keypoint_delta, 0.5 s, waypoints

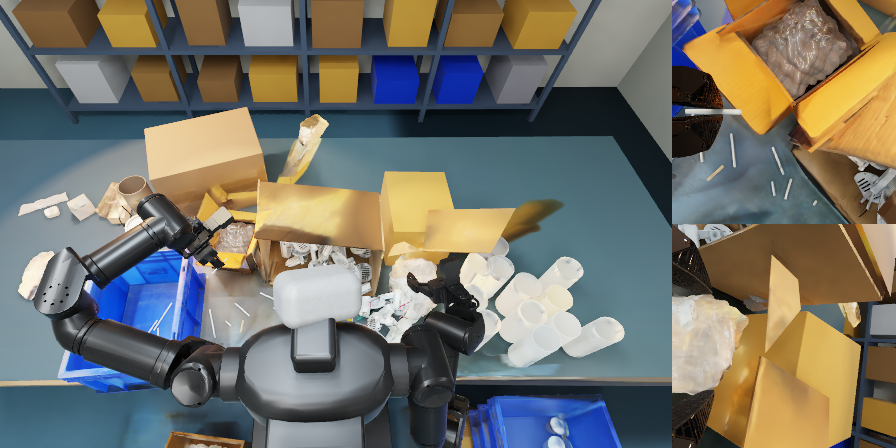R 304 1099 583, -21 56 80, 96 -5 29, 92. L -352 1089 587, 13 97 18, 69 4 -72, 4. Camera 1315, 2 82 57, 100 -2 0

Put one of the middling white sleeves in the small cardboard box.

L500533615484499525490495518
